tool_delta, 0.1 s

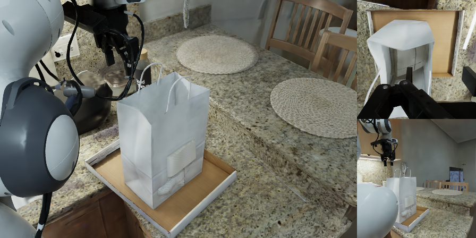R -147 424 739, 4 100 3, -74 1 68, 70. Camera 867, 0 62 78, 100 0 0

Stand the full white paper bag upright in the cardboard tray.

R503504500498505499499
